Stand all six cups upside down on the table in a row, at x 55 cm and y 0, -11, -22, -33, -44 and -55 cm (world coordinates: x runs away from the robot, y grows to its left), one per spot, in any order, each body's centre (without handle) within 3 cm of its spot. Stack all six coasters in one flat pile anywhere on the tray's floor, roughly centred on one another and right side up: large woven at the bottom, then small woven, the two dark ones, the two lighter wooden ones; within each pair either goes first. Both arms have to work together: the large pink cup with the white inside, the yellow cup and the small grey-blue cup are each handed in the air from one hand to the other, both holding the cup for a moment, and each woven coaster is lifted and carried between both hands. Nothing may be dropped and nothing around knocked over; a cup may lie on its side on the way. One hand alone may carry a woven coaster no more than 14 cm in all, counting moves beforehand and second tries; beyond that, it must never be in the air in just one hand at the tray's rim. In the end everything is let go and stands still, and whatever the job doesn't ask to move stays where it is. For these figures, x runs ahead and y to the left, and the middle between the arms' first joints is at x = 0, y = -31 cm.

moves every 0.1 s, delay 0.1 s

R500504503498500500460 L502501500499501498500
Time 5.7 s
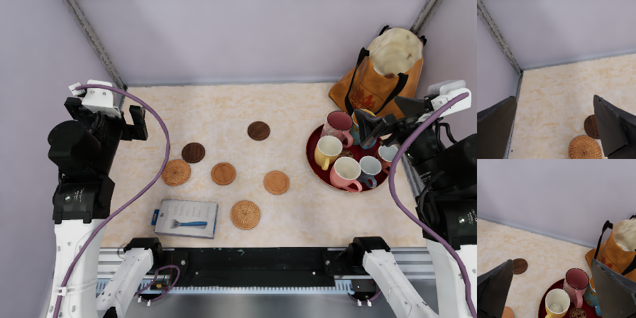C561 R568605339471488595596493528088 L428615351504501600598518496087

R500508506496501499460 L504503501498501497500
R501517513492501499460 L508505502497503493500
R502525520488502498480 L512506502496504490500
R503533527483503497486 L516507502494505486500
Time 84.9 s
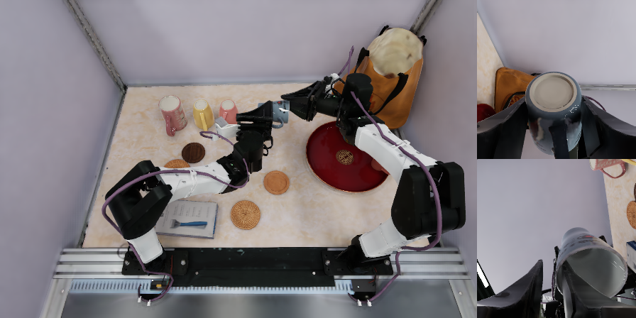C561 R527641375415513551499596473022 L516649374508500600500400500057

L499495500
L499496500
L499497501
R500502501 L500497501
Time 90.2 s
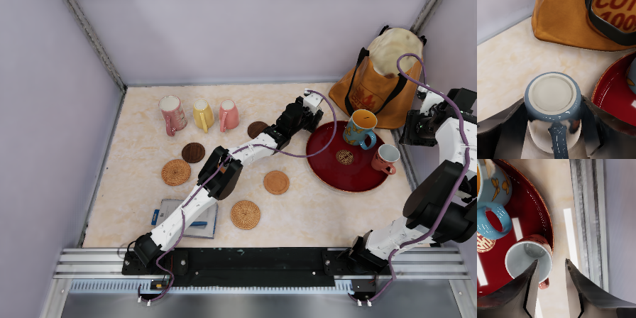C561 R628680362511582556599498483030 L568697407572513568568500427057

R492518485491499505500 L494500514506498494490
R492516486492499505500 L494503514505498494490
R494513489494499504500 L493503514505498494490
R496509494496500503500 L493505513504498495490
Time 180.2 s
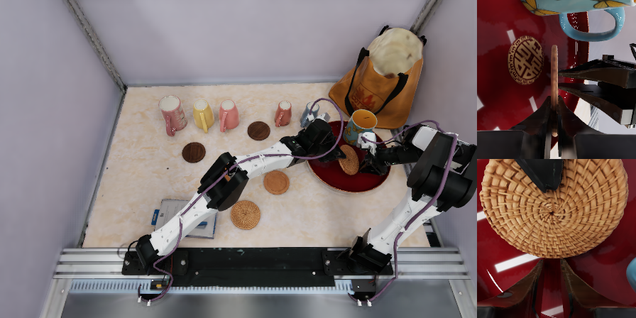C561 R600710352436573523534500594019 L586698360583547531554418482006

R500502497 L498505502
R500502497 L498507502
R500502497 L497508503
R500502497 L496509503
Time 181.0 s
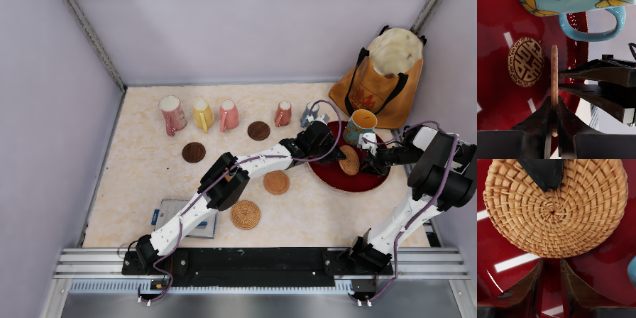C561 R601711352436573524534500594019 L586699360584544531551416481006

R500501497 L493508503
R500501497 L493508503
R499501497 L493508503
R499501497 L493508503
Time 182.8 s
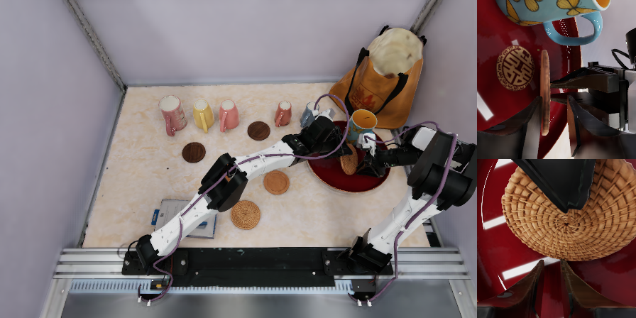C561 R598710351431569522534505594019 L587693361583545535554420473028

R509504503502500495500 L475552503498498522500
R508504501501500495500 L474553503497498522500
R508504501501500495500 L474553502497498522505
R508504501501500495500 L473551503497498522505
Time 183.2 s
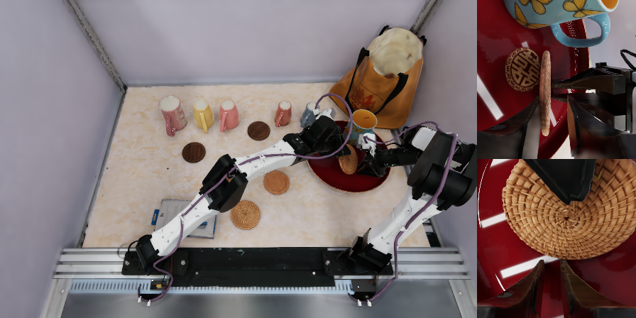C561 R598710351432570522534504594019 L587695362579548537559425471029

R508504501501500495500 L473550502497498521500
R508504501501500495500 L474549502497499521500
R510503501501500495500 L473546502497499519500
R512502500501500495500 L472543502496499518500
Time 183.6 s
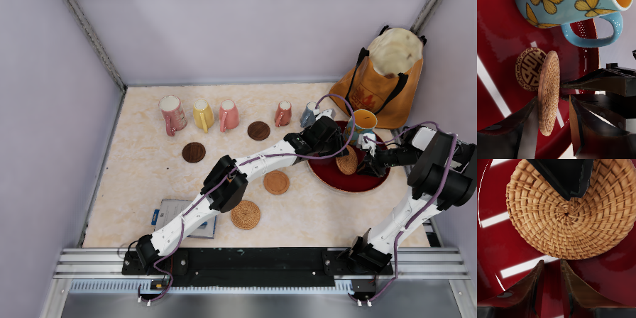C561 R598710351432570522534504594019 L585697363576552538563429470033

R513501500501500495500 L470542502495499517500
R515500499501500495500 L468541502495498516500
R514500500501500495500 L469540502495498516500
R512500500501500495500 L471535502495498515500
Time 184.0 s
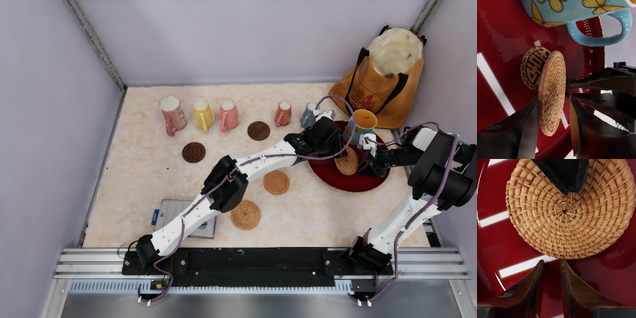C561 R599710351432570523534503594019 L584700362575555538566431470033

R510500501500500495500 L475519505497498512500
R510500501500500496500 L476516506497498511500
R510500501500500496500 L476516505497498511500
R510500501500500496500 L477516505497498511500
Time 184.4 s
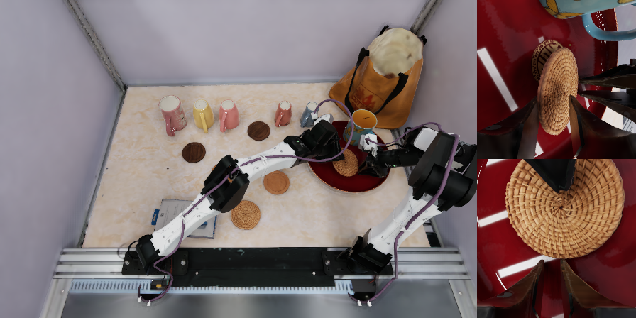C561 R599710350432570523534502594019 L583703362573557537567432471033

R509500501500501496500 L478516503497499511500
R508500501500501496500 L480513503497499509500
R505499502500500497500 L484510501497499507500
R504499502 L490505498498499505500
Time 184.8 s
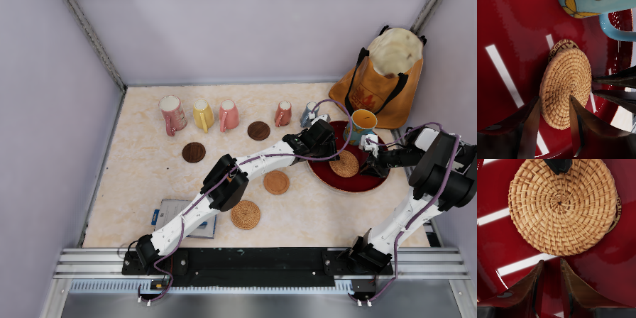C561 R601710350433571523534502594019 L579706363569562537572436472033

R504499502 L497501496
R504499502 L501499496
R503499502 L502500497
R503499502 L502500498
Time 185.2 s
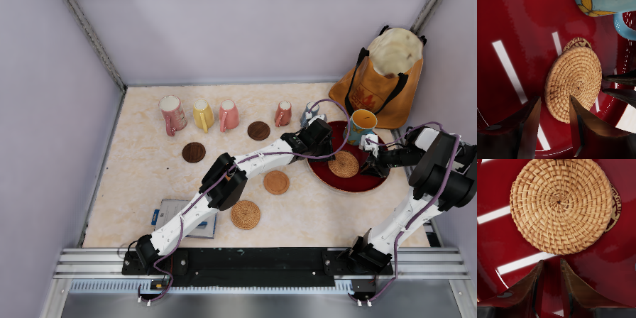C561 R601711350434571523534502594019 L577707364567565537574439473033

R502499502 L503499499
R501499502 L502499500
R501499502 L503499499
R501499502 L503499499
R501499502 L502499499
R500499502 L502499500
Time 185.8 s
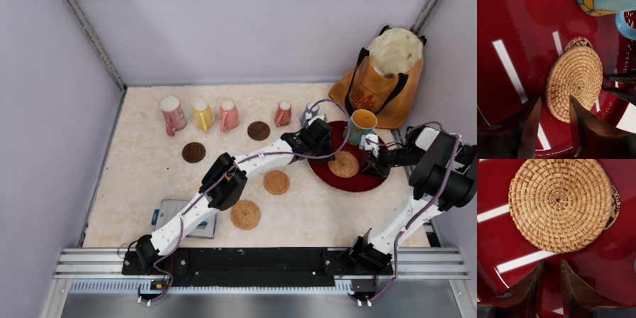C561 R602711350435572522534501594019 L577707363566565537575439474033

L502499500
L502499500
L502499500
L502499500
L502499500
L502499501
L501499501
R499494500 L500494501
R499488500 L500488500
R498476499 L496478498
R496465499 L492468495
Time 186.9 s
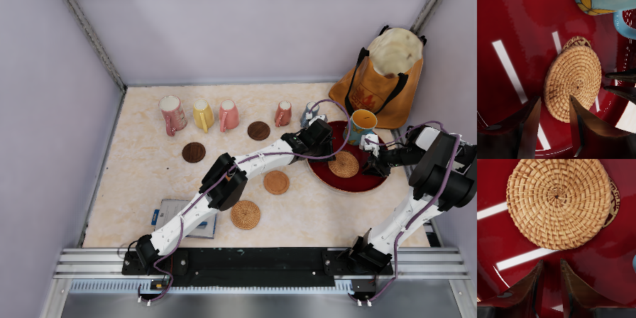C561 R603710351436574522534501594019 L577707363567565537574439473033

R485460493501502503500 L483460491
R476462487499504505500 L476458486499501501500
R462474477497505506500 L468472483499504504500
R451487469495507508500 L464487482499506506500
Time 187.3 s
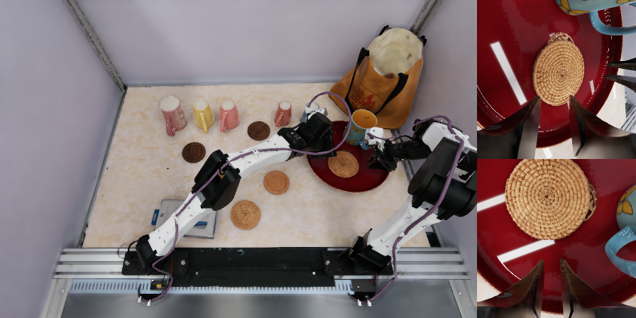C561 R604700352441576528536494593019 L574694361568563538573438472033

R453497472495505509500 L469505486499506507500
R454500477497506508500 L467515485499508508500
R457500481499507507500 L465516486499510508500
R450501477499507507500 L458516484499511509500
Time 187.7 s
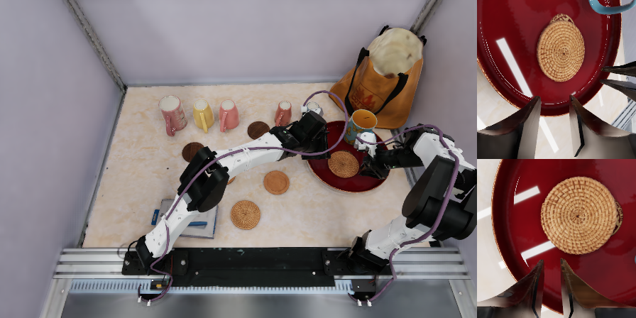C561 R594698344441576528540498592019 L567690356567565536574441469033

R447499477499507507500 L455508484500512508500
R449498478500508507500 L454503483501513507500
R451501478499509507500 L454504481501513507500
R464502483498508507500 L466506486500511506500
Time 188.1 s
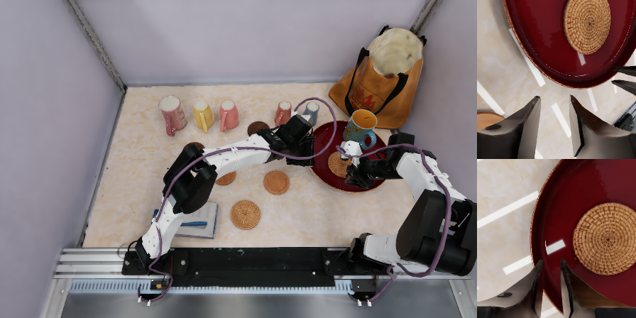C561 R579698336443575532546497589019 L553693350564572529576448462033

R465503484498508506500 L466510485500511507500
R463504483497509506500 L463513483499512508500
R455506476497508505500 L452519477498513510500
R464503481497506505500 L461514482498510508500
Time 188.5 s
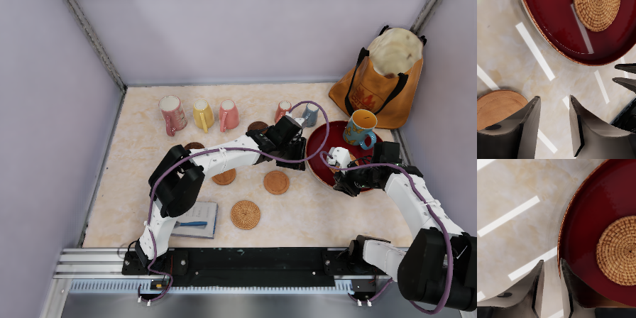C561 R569698331444574537552496586019 L544693347563574525575452454033

R468503483497508505500 L460511482498510508500
R467505483496510505500 L459513480497511509500
R459508476496509504500 L450518475496513512500
R467505480497507504500 L458517479496510511500
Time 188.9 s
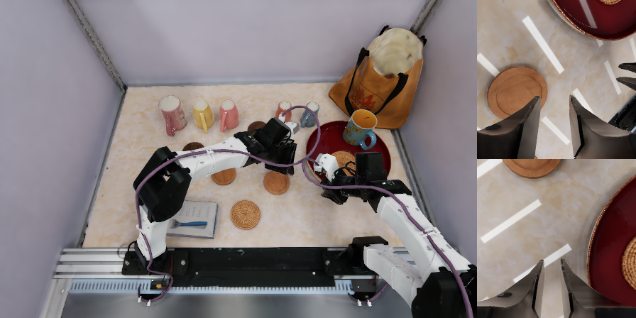C561 R558698325445574540555496583019 L534693343561576521573456447033

R471503485497510504500 L457517478496511510500
R471506485496513503500 L456517476496512510500
R462509478496511503500 L448520472495513512500
R470508482497509503500 L457517477495510511500
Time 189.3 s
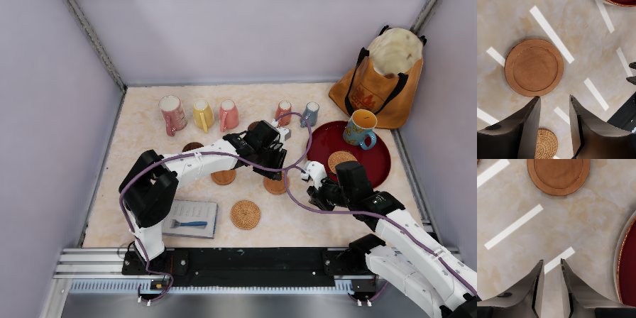C561 R547697319446573542559497581019 L524694339558580517571462440033

R473506487498513503500 L458516477495510510500
R473504489499515502500 L457517475494511510500
R463505482499512502500 L450520472494512512500
R470505486499510502500 L458518476494510511500
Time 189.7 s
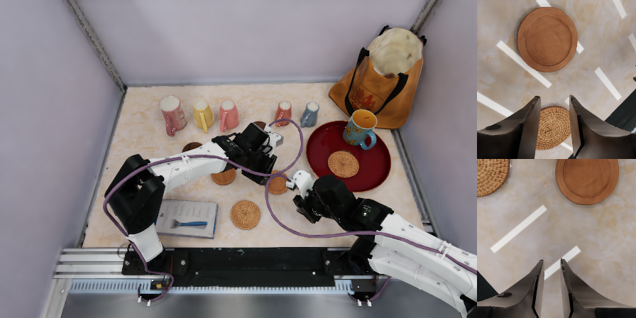C561 R537698312448573544563498578019 L514694335554583514568467434033

R472503491499513502500 L461516476494509510500
R468498492501514504500 L462517476493509509500
R458494486502513505500 L457519473493510510500
R463492490502509506500 L465517477493508509500
